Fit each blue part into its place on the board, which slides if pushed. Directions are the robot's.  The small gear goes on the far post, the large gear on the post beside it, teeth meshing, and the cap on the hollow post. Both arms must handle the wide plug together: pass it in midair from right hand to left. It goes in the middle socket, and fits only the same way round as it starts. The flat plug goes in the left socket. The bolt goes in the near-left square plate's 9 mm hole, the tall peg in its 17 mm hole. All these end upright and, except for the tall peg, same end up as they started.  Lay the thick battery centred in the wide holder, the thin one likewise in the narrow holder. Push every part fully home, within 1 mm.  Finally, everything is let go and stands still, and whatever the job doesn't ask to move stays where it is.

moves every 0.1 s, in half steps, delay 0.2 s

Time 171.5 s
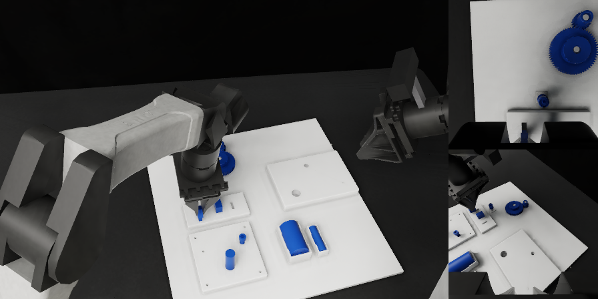C548 R560652381426559532540500592023 L488673368487596524597507523007

L510510505
L512510507504500496493
L511510509
L511510511
L511510511504498496493
L511510509
L511510509
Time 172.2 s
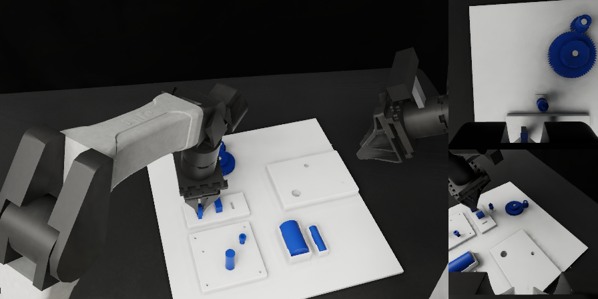C548 R560652381426559532540500592023 L488673369487596525597507522007

L511510511504498496493
L507510513
L505510510
L504508504
L504504500
L502506496498498500493
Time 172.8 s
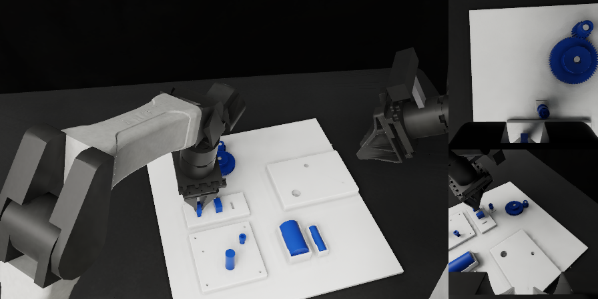C548 R560652381426559532540500592023 L487674371487596526597507523007

L502508494
L502508494
L502508494
L502508494
L502508494
L502508494
L502506494
L502506494
L502506494
L502506494
L500506494
L502506494
L500506494
L500506494
L500506494502500500493
L501504492508498499493
L501504490512498499493
L501504490512498499493
L499502490514498501493
L499502490514498501493
L499504490510500503493
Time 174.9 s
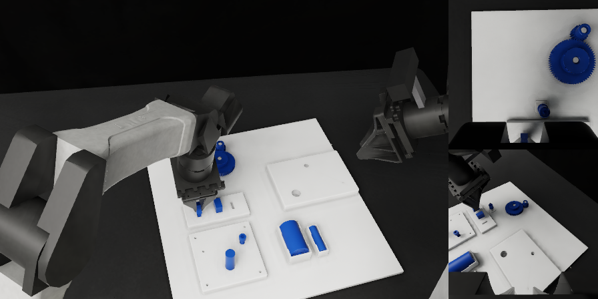C548 R560652381426559532540500592023 L487674371490594532597502524007

L499506492
L498508494
L498510494
L498510494
L498510494
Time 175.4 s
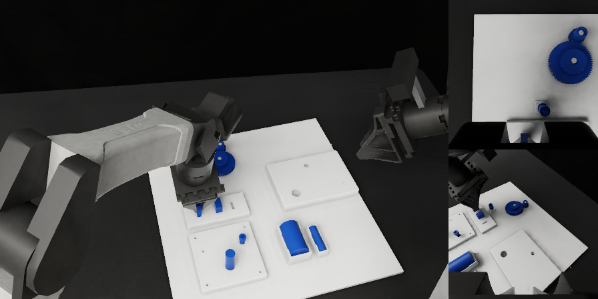C548 R560652381426559532540500592023 L487674370490593536597501525007

L498510494
L498510494
L498510494
L498510494
L498510494
L498510494
L498510494
L498510494
L498510494
L498510494
L498510494
L498508494
L498506494
L498506494
L498504494
L498502494
L498502494
L498504494
L498506494
L498508496
L498510496
L498510496
L498510494
L498510496
L498510496
L498510496
L498510494
L498510494
L498510496
L498510496
L498510496
L498510496
L498510496
L498510494
L498510494500500504514
L498510496500500504512
L498510496500500504511
L495504492
L497504492
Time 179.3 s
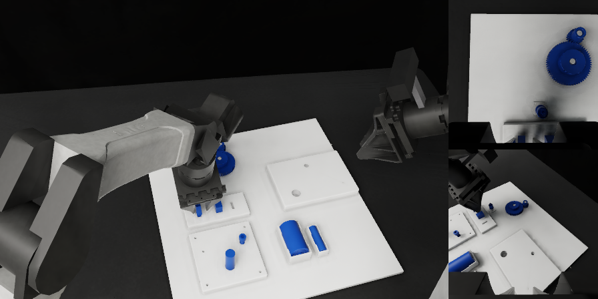C548 R560652381426559532540500592023 L488675371491593537597500525021

L497504492
L497504492
L497504492
L496504494
L496504494
L496504494
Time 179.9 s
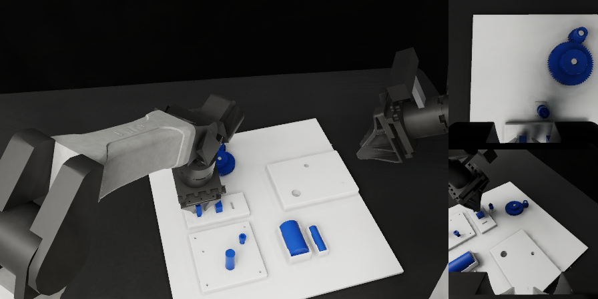C548 R560652381426559532540500592023 L488675371489592537597501525018

L496504494
L496504494
L496504494
L496504494
L496504494
L496504494
L496504494
L496504494
L496504494
L497500492
L497496492
L497484492
L497470492
L499456492
L502444494
L510440505506502496500
L511440511510502495500
L509442515510502495500
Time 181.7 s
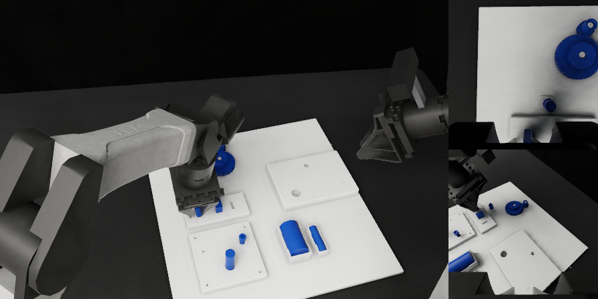C548 R560652381426559532540500592023 L487675368487594533597505526019

L509444515510502495500
L509444517512502495500
L509444517512502495500
L507444515510502495500
L507448517510502495500
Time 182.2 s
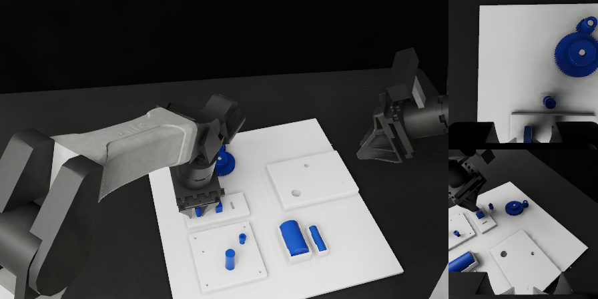C548 R560652381426559532540500592023 L487674367486594532596505526019

L507456519512502495500
L507464515510502495500
L503478510506500496500
L502492506
hold
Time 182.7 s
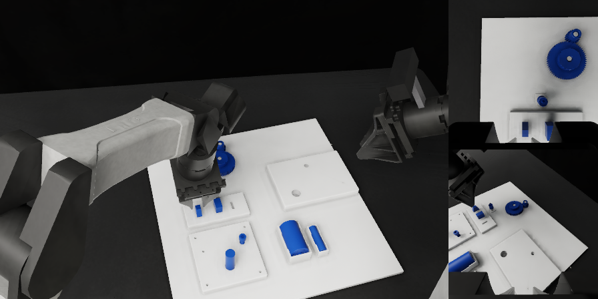C548 R560652381426559532540500592023 L488668369489593536597502525019

L500504500
L500504500
L500504500
L500504500
L500504500
L500504500
L500504500
L500504500
L500504500
L500496500
L500488498
L500470498500502500500
L498454498
L497450490510516499500
L495452482520530497500
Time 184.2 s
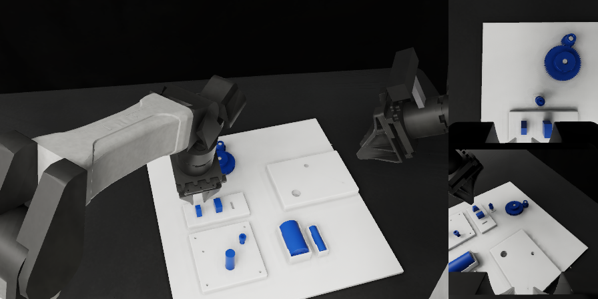C548 R560652381426559532540500592023 L488664369488593535597502525019

L483454457532556498522
L473462430538578505522
L470474418535588512510
L472482418533590514500
L483500435521572516500
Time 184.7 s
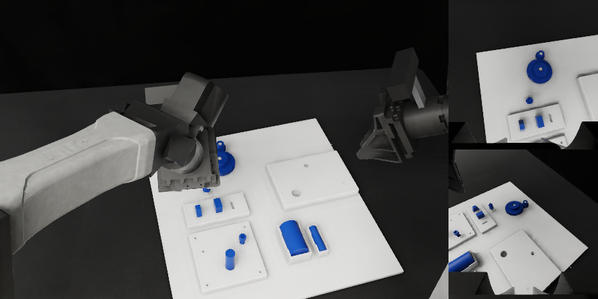C548 R560652381426559532540500592023 L486652365509578562600493494040

L490516449509554515500
L496526468499534512500
L498530474493520508500
L498528478494512504500
L497524480494508502500
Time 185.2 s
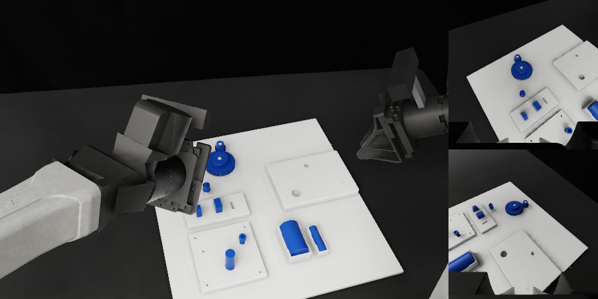C548 R560652381426559532540500592023 L484648359524570567593502464040

L497524480494506502500
L497522480492506501500
L499518484494504502500
L501512490
L498508494
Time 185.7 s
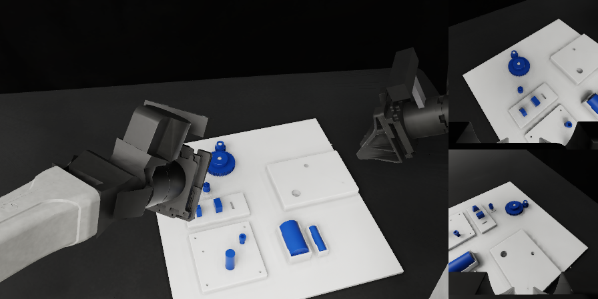C548 R560652381426559532540500592023 L484650357525572565592502461040

L498504498
hold
hold
hold
hold
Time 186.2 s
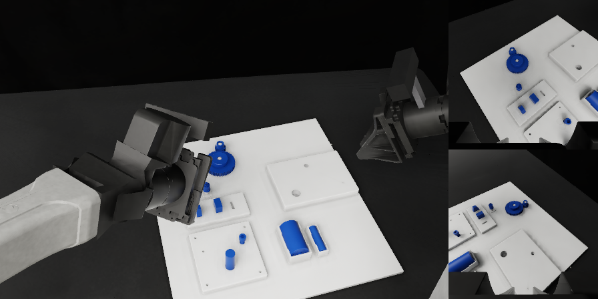C548 R560652381426559532540500592023 L484651357526572564592502461040

hold
hold
hold
hold
hold
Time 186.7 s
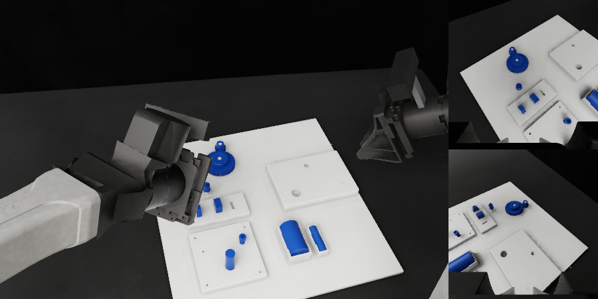C548 R560652381426559532540500592023 L484651357526572564592502461040

hold
hold
hold
hold
hold
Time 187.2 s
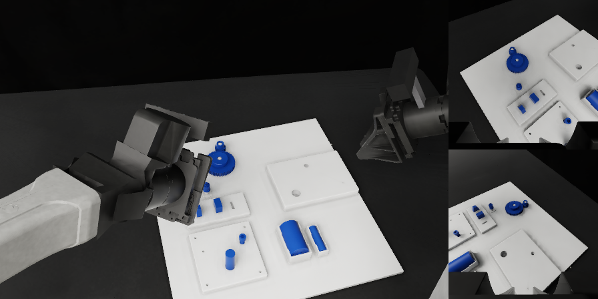C548 R560652381426559532540500592023 L484651357526572564592502461040

done
